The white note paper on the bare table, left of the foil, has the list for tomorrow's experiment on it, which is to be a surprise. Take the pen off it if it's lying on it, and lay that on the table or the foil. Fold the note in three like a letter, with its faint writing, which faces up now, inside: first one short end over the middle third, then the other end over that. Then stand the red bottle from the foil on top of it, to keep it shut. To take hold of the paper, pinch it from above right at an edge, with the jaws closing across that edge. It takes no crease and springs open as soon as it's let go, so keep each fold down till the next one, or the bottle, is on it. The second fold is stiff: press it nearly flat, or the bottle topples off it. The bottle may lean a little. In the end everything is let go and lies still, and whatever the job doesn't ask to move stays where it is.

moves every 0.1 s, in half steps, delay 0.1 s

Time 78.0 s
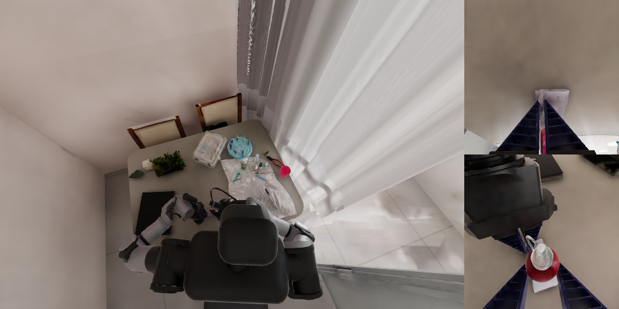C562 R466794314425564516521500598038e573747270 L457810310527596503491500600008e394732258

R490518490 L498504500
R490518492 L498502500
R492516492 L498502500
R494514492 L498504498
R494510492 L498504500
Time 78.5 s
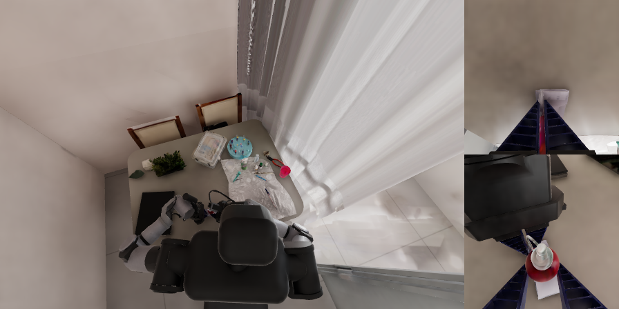C562 R464797314425564516520500598038e572747270 L457810310527596503491500600008e395732258

R496512492 L498502500
R498514492 L496502500
R498516494 L498502500
R498512494 L498502500
R498508494e504496506 L498502500
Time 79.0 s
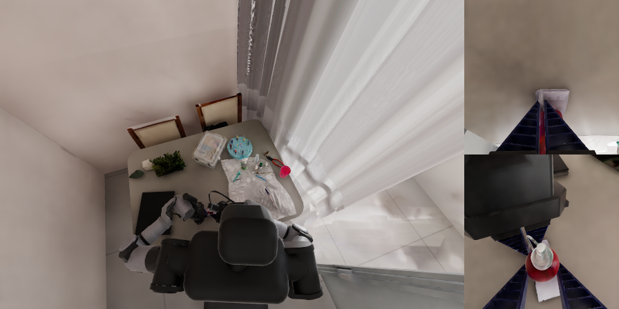C562 R464799313425564516520500598038e572748269 L457810310527596503490500600008e395732258

R500506494e504496506 L498502500
R500506494
R500506494
R500506494
R500504494
R500504496
R500502496
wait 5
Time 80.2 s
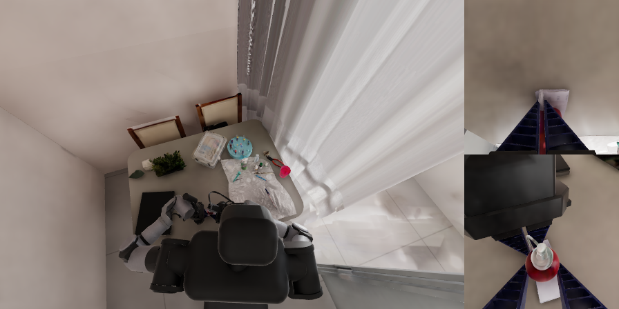C562 R463799313425564515520500598038e572747270 L457810309527596503490500600008e395732258

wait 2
R500502500 L498500500500498502519
R500504500 L498498500500498502519
L498496500500500500514
L496494510
R500500502500500500514 L496490510
R500500502500500500508 L496488510
